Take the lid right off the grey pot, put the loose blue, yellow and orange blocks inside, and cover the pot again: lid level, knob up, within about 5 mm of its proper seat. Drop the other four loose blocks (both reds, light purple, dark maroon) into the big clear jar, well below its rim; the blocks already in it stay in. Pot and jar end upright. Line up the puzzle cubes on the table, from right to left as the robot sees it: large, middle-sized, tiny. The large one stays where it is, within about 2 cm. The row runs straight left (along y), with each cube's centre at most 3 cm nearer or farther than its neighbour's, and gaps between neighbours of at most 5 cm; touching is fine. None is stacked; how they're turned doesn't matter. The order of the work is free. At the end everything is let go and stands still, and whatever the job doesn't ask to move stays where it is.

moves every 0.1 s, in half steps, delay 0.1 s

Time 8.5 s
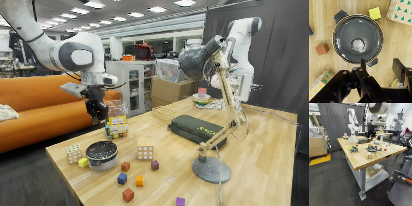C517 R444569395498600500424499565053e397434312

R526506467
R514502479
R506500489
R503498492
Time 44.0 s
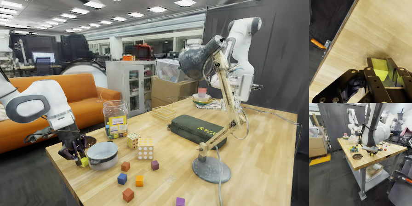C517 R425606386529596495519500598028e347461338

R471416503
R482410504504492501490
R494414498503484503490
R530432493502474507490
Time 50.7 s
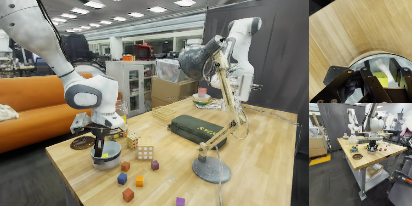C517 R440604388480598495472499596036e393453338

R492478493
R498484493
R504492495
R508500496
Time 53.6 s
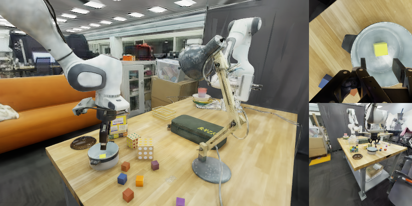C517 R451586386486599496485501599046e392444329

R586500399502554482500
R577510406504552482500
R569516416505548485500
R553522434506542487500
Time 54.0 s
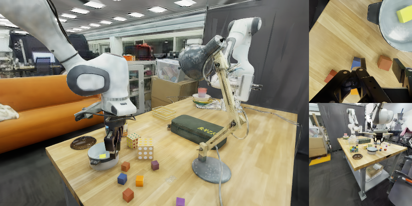C517 R466587372495600498511503599046e394443327

R542528447506536489500
R524524468505524493500
R510520482503514497500
R502512494503506499500
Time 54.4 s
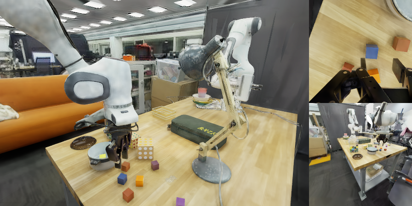C517 R472589364500600499527501596046e396444327

R498508499
R497504501
R497504501
R497504501
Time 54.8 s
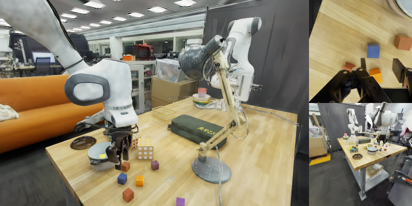C517 R473590364500600499529501596046e396444328

R496504499
R497504497
hold
hold
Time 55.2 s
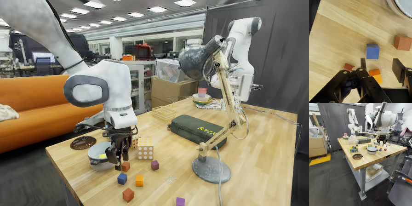C517 R472591363500600500530500595046e396444328

hold
hold
hold
R500522500
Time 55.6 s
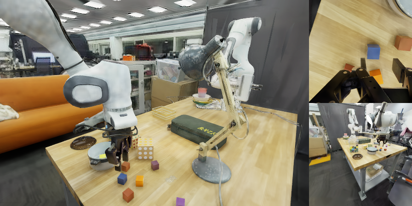C517 R472591363500600500530500596046e397445328

R501548498
R503570497
R506586494
R510582497
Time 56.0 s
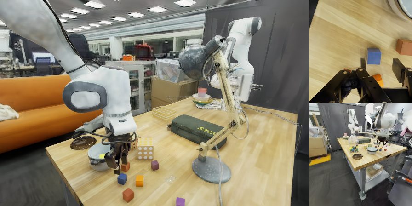C517 R471596363499600502529498596046e399446329

R511574504
R514550509
R515530512
R513514511
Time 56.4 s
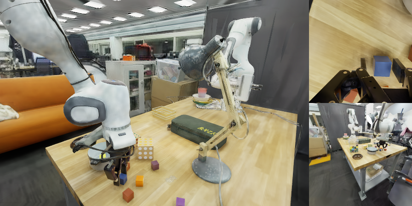C517 R471605362500600501529499596046e402452334

R513506511
R510506508500500500460
R510506508500500500460
R507506505500500500460
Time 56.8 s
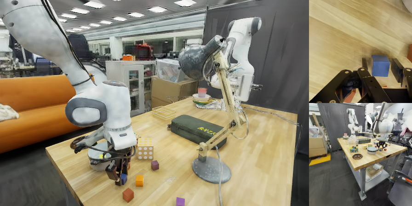C517 R472606363500600501529499596038e403453335

R503506503498500499467
R501506503498500499475
R500506500498500499475
R498506499497500501475
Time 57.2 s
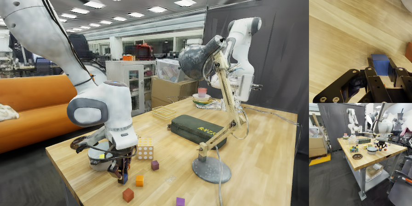C517 R473606363500600501529499596025e403453335

R498506499
R498506499
R498506499
R499506497
R497506497
R497506497
R497506497
R497506497
R497506497
R497506497
R497506497
R497506497
R497506497
R497506497
R497506497
R497506497
R497506497
R497488497
R497472497
R496440501497492501490
R492410504498482499490
R475386523500472500490
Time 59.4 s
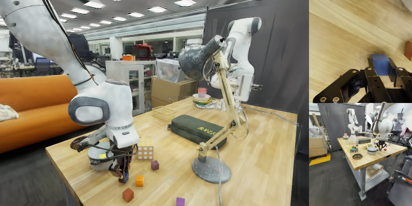C517 R474603364501600500525500597025e401451334

R455372539501466503490
R428384560502460505490
R410400575502458505490
R403436583501456504490
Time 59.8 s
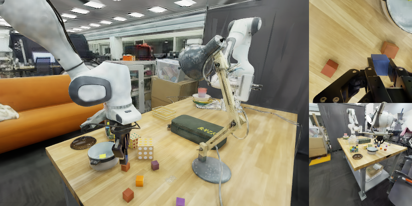C517 R471590373502600501507499600025e396446330

R405462583499456502490
R419492575497460501490
R434512568497462501490
R459538545497470501490
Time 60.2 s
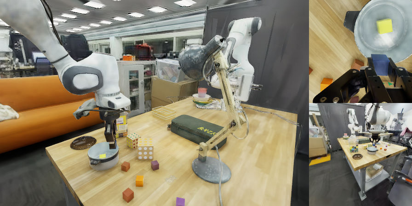C517 R457586388500600502485498599025e391444329

R481560525498476499490
R499570510498486499490
R509572503501492498490
R512556502
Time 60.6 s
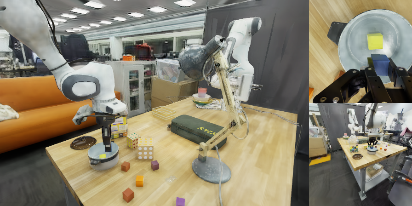C517 R452595392499600500474500597025e391448334

R511540504
R508518507
R506500508
R506490508
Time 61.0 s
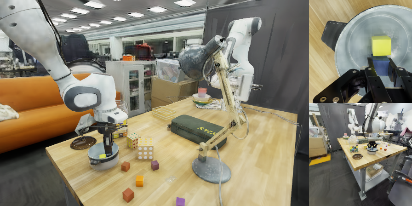C517 R453603391500600499473501596025e393453338

R504486506
R504486506
R503486503
R501488503503500499514
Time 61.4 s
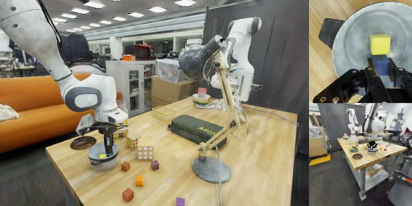C517 R453603392500600500473500596025e394454339

R498488499502500501511
R496488499502500501511
R496490499
R495492496
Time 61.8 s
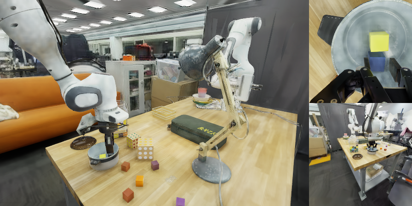C517 R454602393501600501473500596036e394454338

R494496494
R494500492
R496502492
R498502495
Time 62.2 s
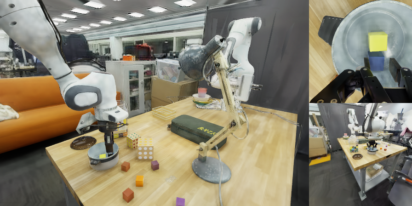C517 R454601393500600501473499596036e394453337

hold
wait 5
R502480501
R500460500
R501440498500496500500
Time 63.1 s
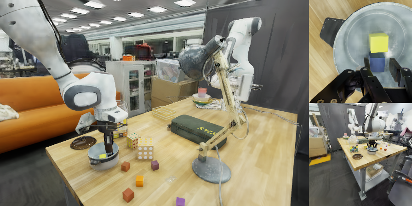C517 R453601393500600501473499596036e394452337

R503424491497490501500
R514426473496474501519
R525434458496460501519
R542452440494446500516
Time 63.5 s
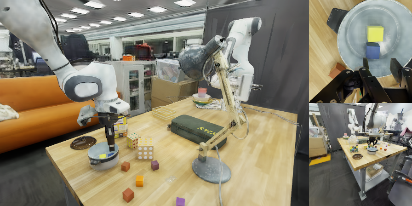C517 R456592393501600503465498594044e394447332

R557466429493438502507
R568478420493432502500
R572486421495428502500
R569492424495428502500
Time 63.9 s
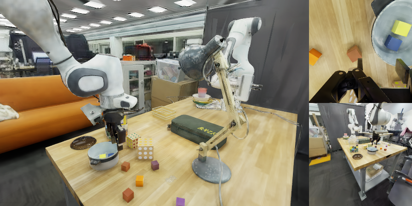C517 R465586384501600502438499578055e398443326

R565498429496426501500
R564502431497426501500
R565506434497426501500
R567510435497428501500
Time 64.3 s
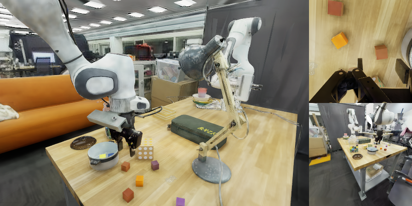C517 R476586373501600502413500550055e405442321

R569514437498428499500
R561520452498436499500
R555528464498444499500
R539526484496462499500
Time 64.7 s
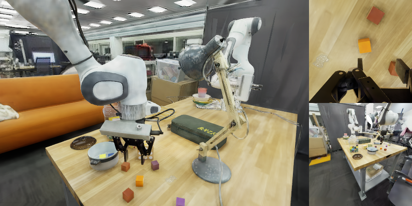C517 R484587362499600502401499517055e411442317

R527524497496478499500
R519520507496490499500
R516518510496494499500
R516516508
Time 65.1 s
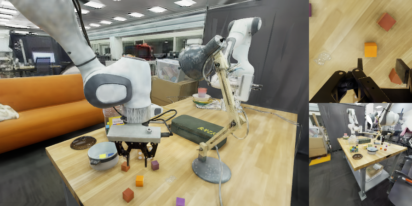C517 R486588361499600502400499505055e414443316

R518516504
R516516501
R513512500
R508506501
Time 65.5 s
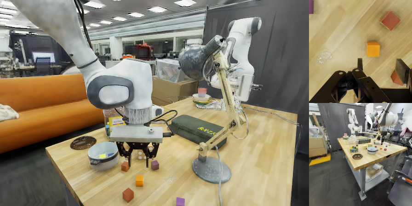C517 R488590361500600501400500503055e414444317

hold
hold
R496496499
R494496498
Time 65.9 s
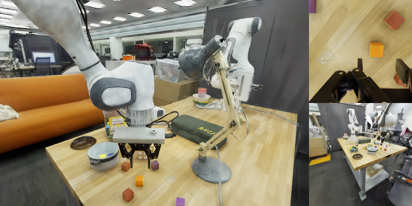C517 R489591361500600501400500503055e415446318

R494496498
R494496498
R494496498
R494496498
R494496498
R494496498
R491522495
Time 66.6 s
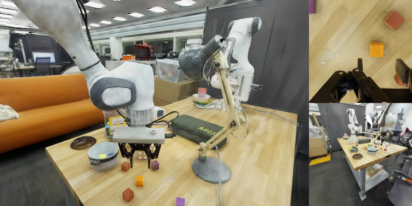C517 R489591361500600501400500504055e416446318

R487546494500498500500
R489570496
R496588499
R504588501
